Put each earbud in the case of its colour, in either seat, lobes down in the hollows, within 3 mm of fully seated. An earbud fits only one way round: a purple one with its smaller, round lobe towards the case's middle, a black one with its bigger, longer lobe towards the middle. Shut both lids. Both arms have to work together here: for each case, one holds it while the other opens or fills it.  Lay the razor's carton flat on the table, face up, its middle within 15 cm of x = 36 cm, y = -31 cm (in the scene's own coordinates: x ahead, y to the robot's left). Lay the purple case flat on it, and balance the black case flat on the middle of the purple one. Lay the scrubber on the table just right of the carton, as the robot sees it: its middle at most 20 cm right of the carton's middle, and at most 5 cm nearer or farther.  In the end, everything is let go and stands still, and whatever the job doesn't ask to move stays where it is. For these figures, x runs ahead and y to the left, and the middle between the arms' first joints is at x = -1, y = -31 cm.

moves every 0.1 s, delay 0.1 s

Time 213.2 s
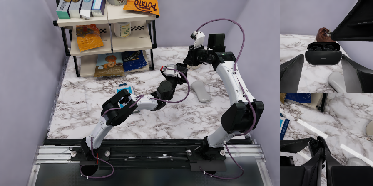C560 R562675401447556564582513556004 L558684396539479590582463456069

R497505495497499501500 L502500498
R499505495497500500500 L501500498
R500504496
R500504497
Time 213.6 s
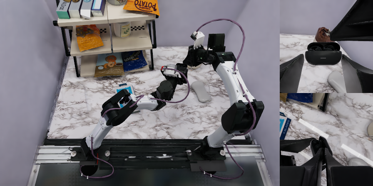C560 R562676401447557563581514556004 L559684396539479590582463456069

R500503498
R501502499
hold
hold
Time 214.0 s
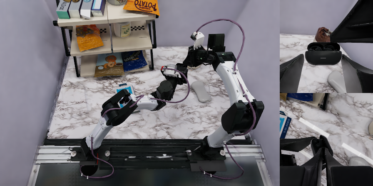C560 R562676400447557562581515556004 L559684396539479589582463455069

R502497501501501500500 L500500500504504502490
R503492502503502499500 L500500500508507505490
R506488504505503499500 L500499500512511506490
R509484506507504498500 L498497503515512507490
R515487511508505498500 L496496505517512506490
